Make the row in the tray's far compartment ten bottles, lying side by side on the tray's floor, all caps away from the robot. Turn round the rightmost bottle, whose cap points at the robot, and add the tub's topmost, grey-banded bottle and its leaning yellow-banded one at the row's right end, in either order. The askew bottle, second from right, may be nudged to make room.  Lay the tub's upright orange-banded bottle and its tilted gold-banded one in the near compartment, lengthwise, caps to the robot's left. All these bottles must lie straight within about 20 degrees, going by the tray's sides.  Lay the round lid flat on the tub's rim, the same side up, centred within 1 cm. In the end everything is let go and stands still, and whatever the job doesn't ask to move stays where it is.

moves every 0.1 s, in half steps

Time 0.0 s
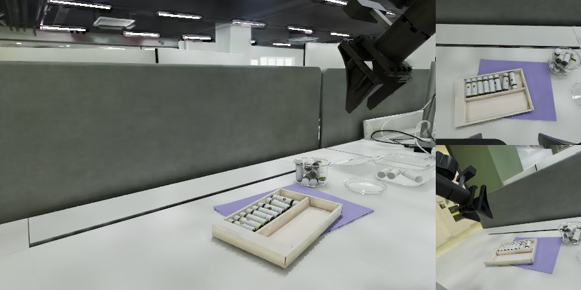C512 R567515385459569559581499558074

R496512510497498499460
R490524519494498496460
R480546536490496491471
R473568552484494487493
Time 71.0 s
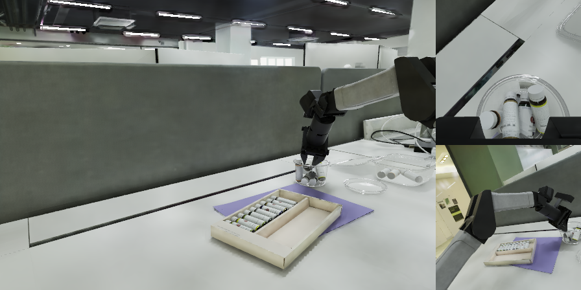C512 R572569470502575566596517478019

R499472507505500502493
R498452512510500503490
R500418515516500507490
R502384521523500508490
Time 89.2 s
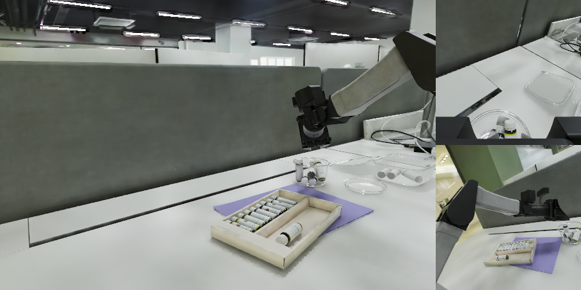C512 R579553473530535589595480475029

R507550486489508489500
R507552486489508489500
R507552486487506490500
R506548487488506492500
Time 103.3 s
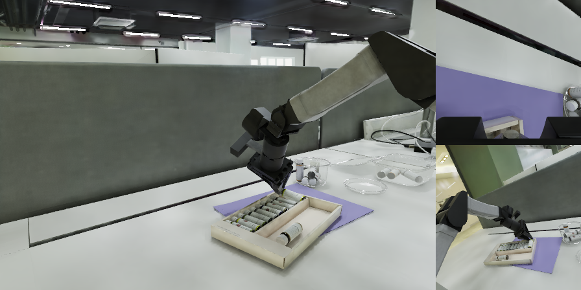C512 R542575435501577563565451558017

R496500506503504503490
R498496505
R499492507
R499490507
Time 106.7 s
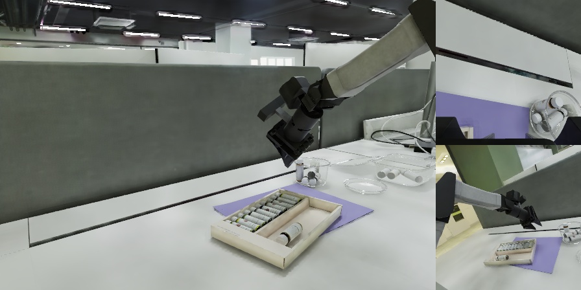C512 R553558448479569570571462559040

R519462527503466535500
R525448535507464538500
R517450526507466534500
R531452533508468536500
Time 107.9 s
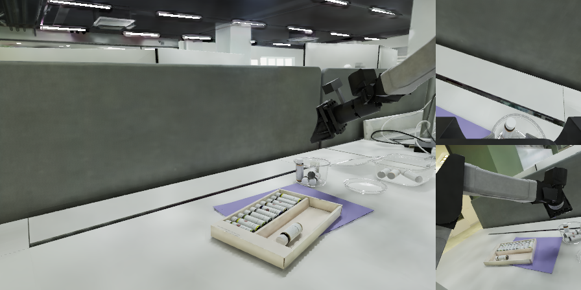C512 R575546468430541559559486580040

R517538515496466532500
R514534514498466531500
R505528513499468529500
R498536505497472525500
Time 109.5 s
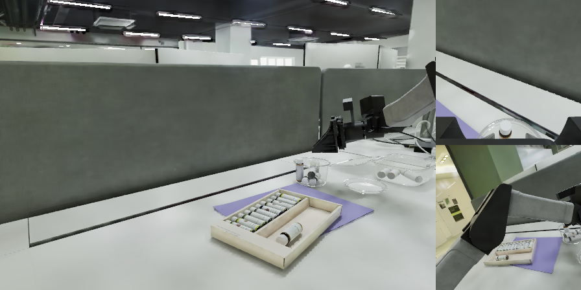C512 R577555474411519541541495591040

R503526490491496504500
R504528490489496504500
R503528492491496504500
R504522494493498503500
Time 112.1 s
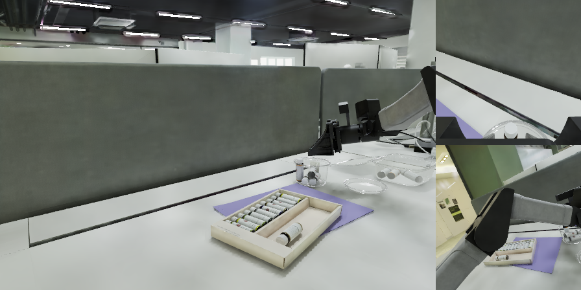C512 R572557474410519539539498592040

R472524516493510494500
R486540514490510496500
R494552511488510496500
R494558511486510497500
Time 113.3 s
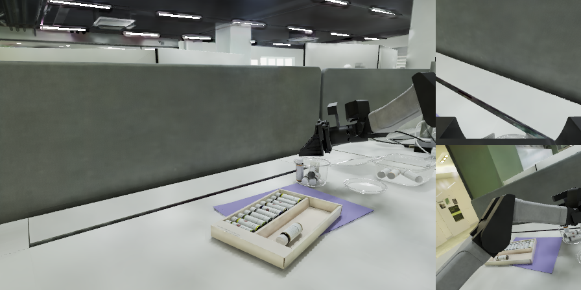C512 R567558477411520542542496591040

R498542501488506498500
R498542501488504498500
R496540500490504497500
R497532497491502499500
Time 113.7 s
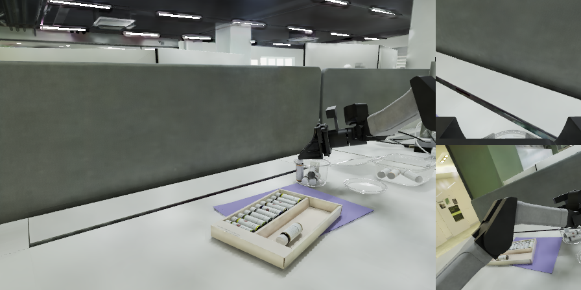C512 R567562478412521543543498590040

R499518496493502499500
R499506498
hold
hold
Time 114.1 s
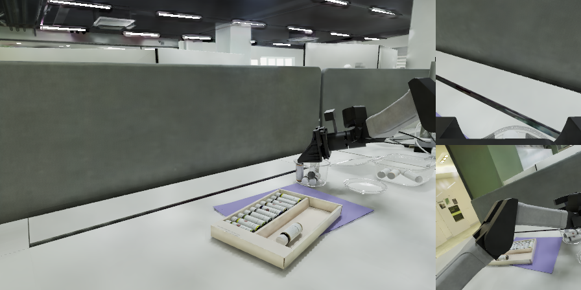C512 R567564477413523543544500590040

hold
hold
R502496499
R500496500
R500496500
R500496500
R502496499
hold
R500496500
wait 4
R500496500502500499493
R500496500502500499493
R500496500500500500487
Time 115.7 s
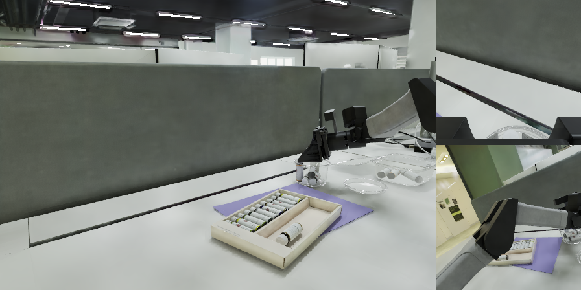C512 R567564477413523543544500590029

R500498500500500500487
R500496500500500500487
R502498499500500500489
R500498500500500500493
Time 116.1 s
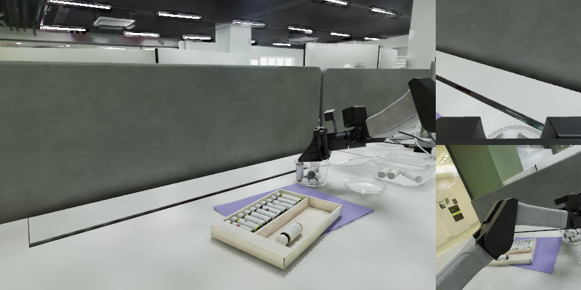C512 R567564477413523543544500590018

R500498500500500500490
R500498500500500500493
R500498500500500500493
R501476504504500500490
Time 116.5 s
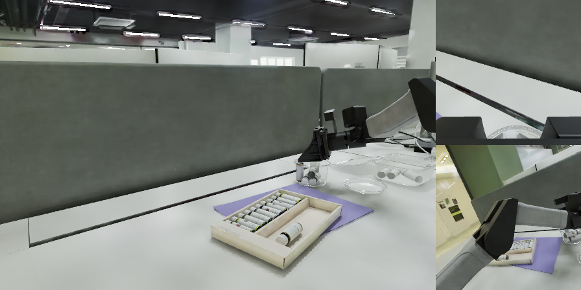C512 R567564477413523543544500590018

R502456506507500501490
R508422510513500501490
R515388516520502503490
R515348516527502502490
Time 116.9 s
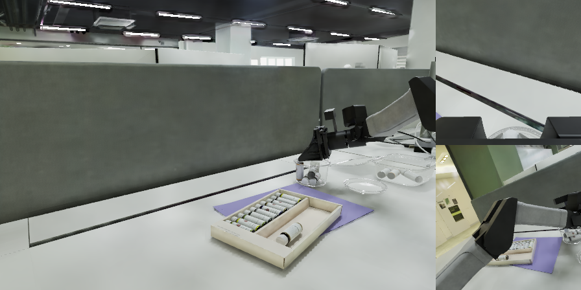C512 R567562477413523543544500590018

R510354513527502502490
R512336513531502502490
R510342498530498499490
R506348483528494495490
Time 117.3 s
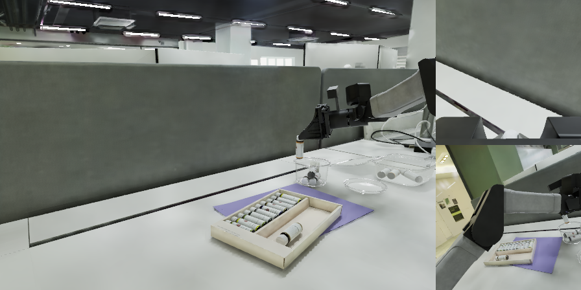C512 R567543478412517545544490589018

R498378453523484482490
R490406428517474472490
R481436411516466465490
R474456398515462464490
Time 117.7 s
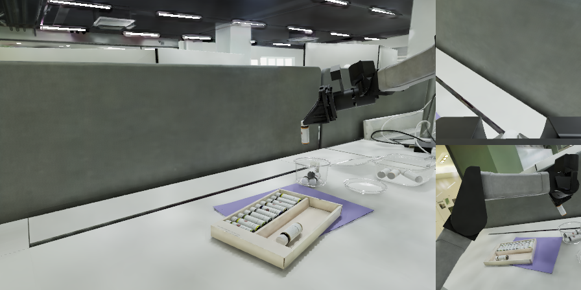C512 R568532471412527540535478591018

R465466391515458464490
R463464388515458464490
R468462388517458463490
R474458392519460462490
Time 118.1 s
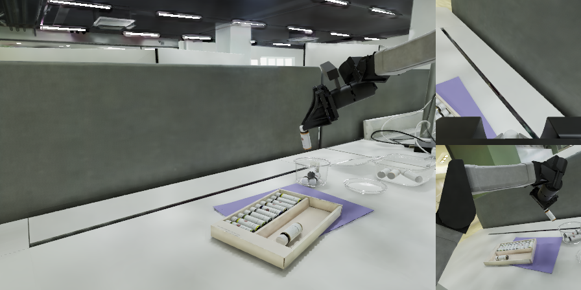C512 R562534455412543522511473596018

R479460401521462461490
R483464404521466461490
R486472406518466460490
R487480408515468457490
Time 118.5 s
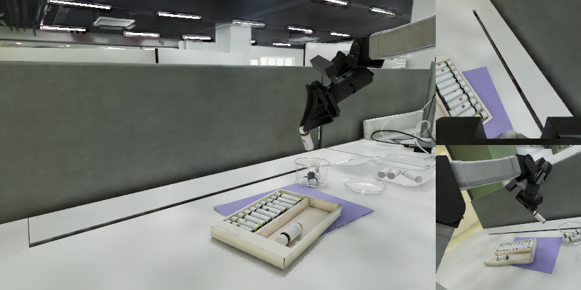C512 R558533440419558509488469594018

R489498408508468456490
R491510409504468455490
R494516412501470454490
R498514415502470456490
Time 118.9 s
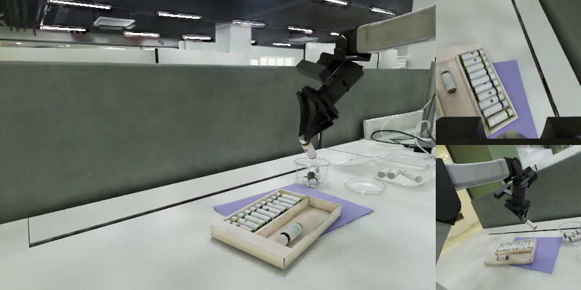C512 R554538426433574495466476591018

R497514419504470457490
R497516419505470459490
R502506441507478469490
R502510445508478471490
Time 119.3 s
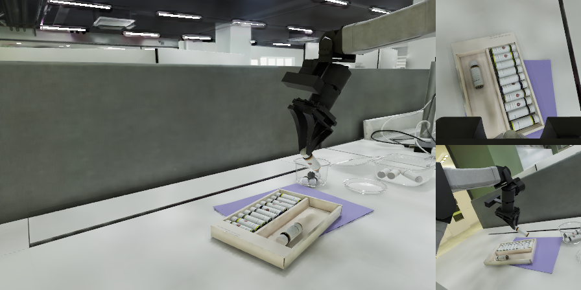C512 R551544413450585484449486585018

R501514450510476470490
R505506464510482477490
R501516470509480475490
R502522478510480477490
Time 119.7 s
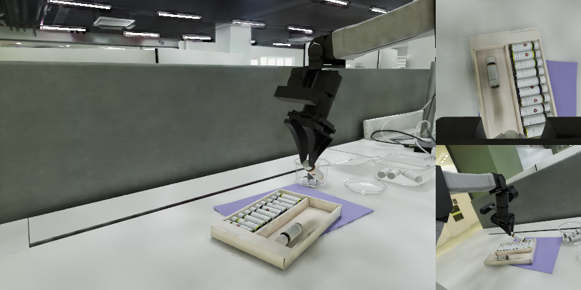C512 R551549406464591479439494579018

R504522483509482479490
R504528488505484481490
R503526497507486484490
R504530500506488487490
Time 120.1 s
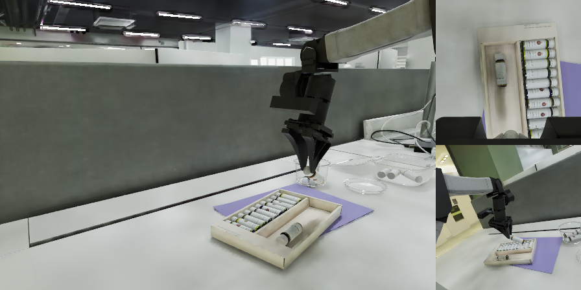C512 R551552403473594479433497574018

R504536500501490487490
R503538501502492488490
R500538504501492491490
R500542504501492491490
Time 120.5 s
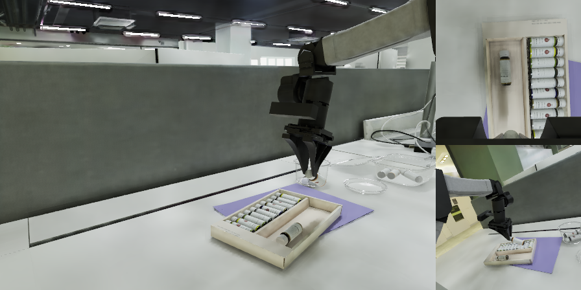C512 R552554403478595479430500572018

R498544505501492491490
R498546505501492491490
R496540506500494494490
R495534509500496496490
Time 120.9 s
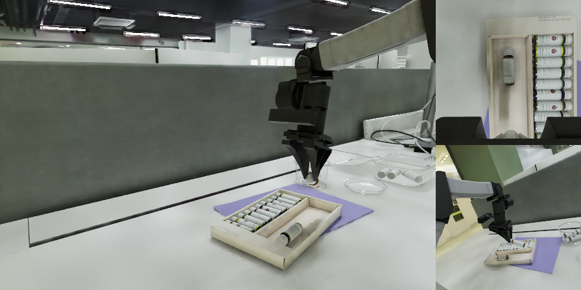C512 R552556402481596478429502570018

R496530510
R496526510
R496524510
R495524509
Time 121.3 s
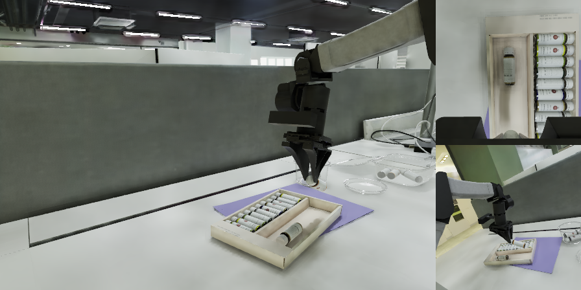C512 R552557402482596478429503570018

R495522509
R494514507
R495506504
hold
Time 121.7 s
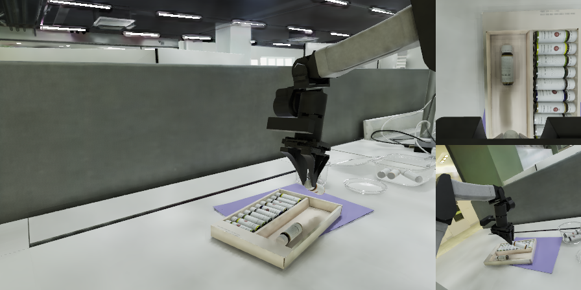C512 R552560403483596478428503570018

hold
hold
hold
hold
R504514500500500500509
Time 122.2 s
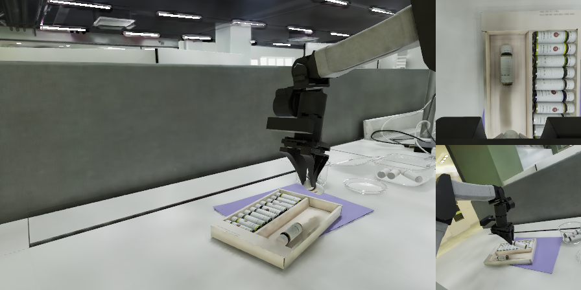C512 R552560403483596478428503569018

R507530501
R507550501
R507560506
R502542510503502503509
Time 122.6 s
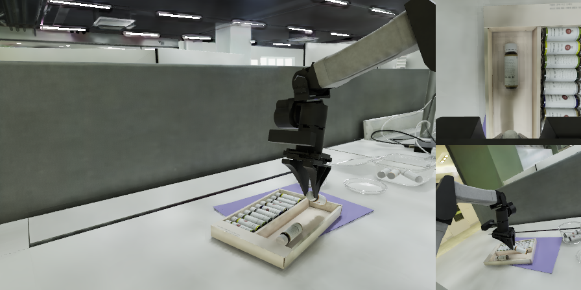C512 R553567402484596477428505569019

R497542510
R495538509
R494532507
R493530503
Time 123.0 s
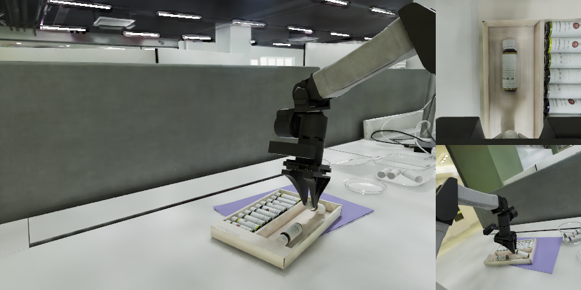C512 R552573402483596478428503569019

R492528501
R491530499
R493530499
R494526500
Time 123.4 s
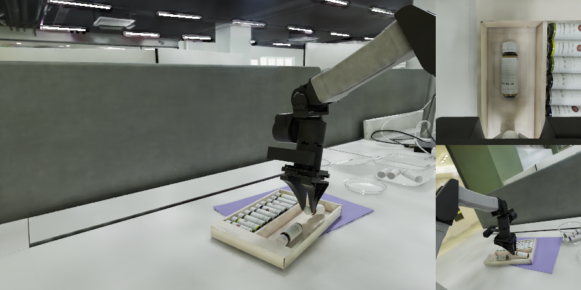C512 R551575401483596478427503568020

R496524501
R496524500
R495524498
R495522498
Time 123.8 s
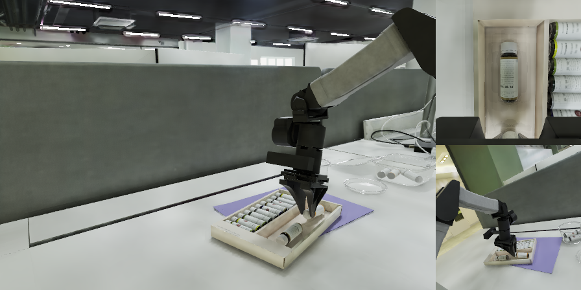C512 R551578401483596479427502568020

R496518500
R497512499
R498510501
R498508501
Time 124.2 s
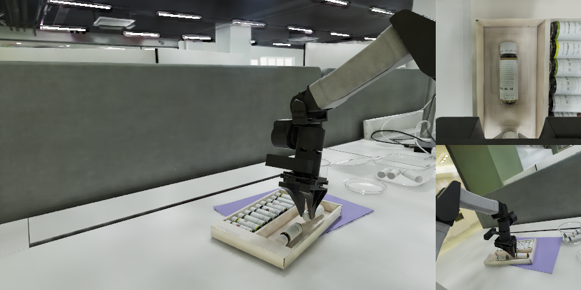C512 R550579401483596479427502568020

R498508501
R500506500
R499504498
hold
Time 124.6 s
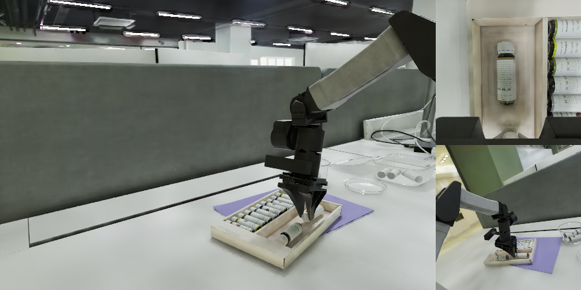C512 R550579401482596479428502569020

hold
hold
hold
hold
R501500497497500499519
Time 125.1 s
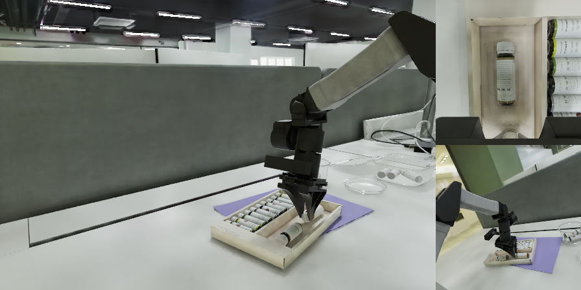C512 R550580401482596479428502570023

R501500497497498499519
R501500497498500501511
R500496500
R500492500
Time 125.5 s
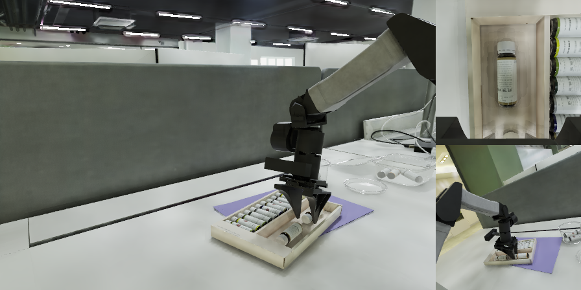C512 R550581401483596478428503569039

R500494500
R500494500
R494472507504498505500
R489450511509498507500
R491418521517502515495
R491384532523506521495
R517382543519520527495
R543398552515534531500
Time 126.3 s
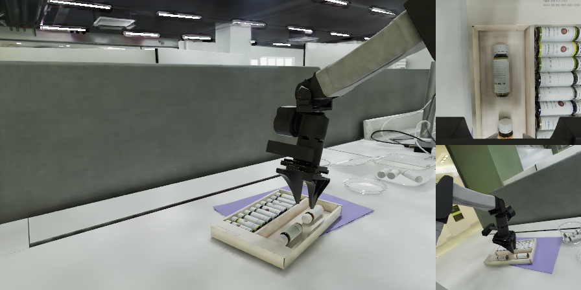C512 R551570403476596485431494572030

R569432554506546532500
R579458552501550530500
R569464548501550530500
R557456550505548533500
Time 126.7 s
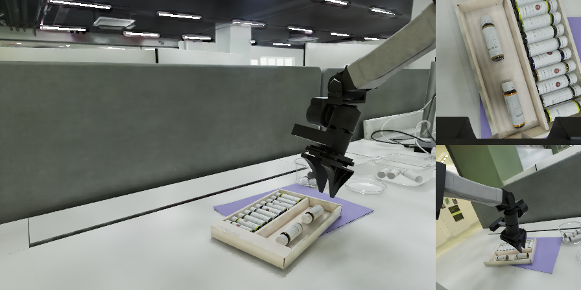C512 R566568410464593490453491588029

R553448552507548534500
R556444557508548536500
R560446558508548536500
R562450557507548534500
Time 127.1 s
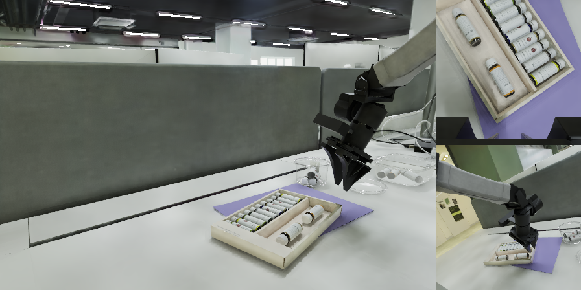C512 R578566417451587500479488597029

R564454552506548532500
R564454552506548532500
R565454554508548531500
R566454555508548531500
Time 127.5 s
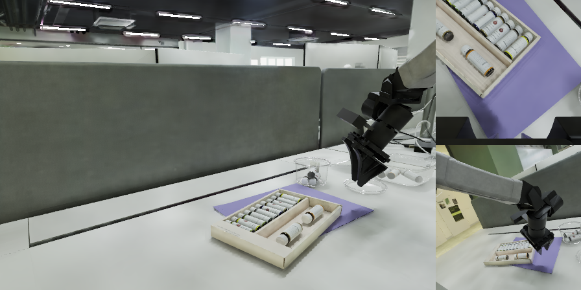C512 R590566423442581512506490599029

R566456557508548531500
R568458557508548531500
R569462554506548530500
R568468550505548528500
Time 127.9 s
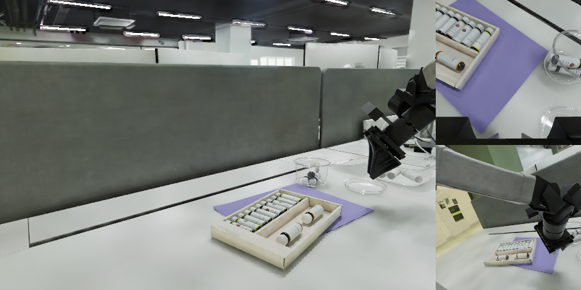C512 R603563430438573528533492594029

R544474538505534522500
R535484538504532520500
R529492534502528521500
R528498532501528519500
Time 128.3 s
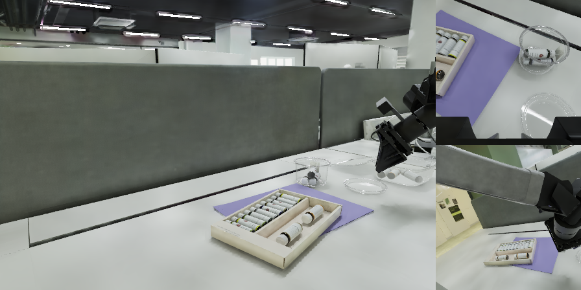C512 R609561435438568539548494587029

R520510529499526518500
R510522526498524516500
R500528522497520514500
R497526519499516513500
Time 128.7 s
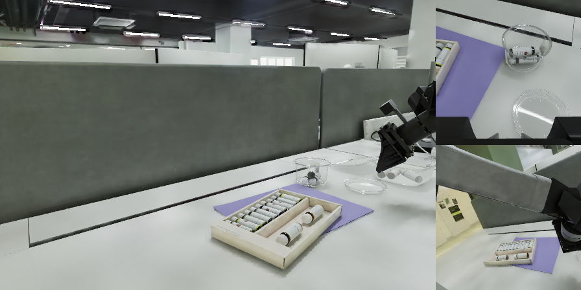C512 R611563438439565546558498581029

R494522517500514511500
R492518518501512508500
R490518517501510508500
R493518514500508506500
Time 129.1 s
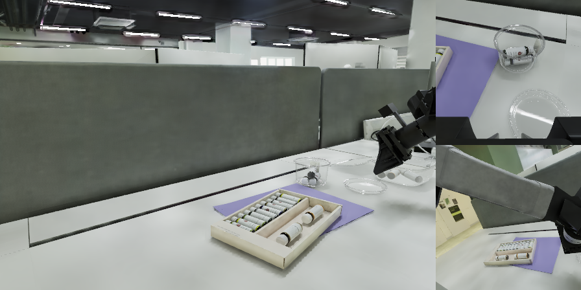C512 R611565441439562549563501578029

R493516509500506504500
R493514505
R493510503
R492512501
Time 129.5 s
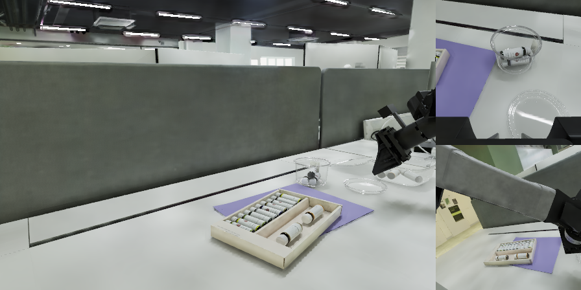C512 R611565441439561550565501576029

R494512500
R494512500
R496510500
R498508501
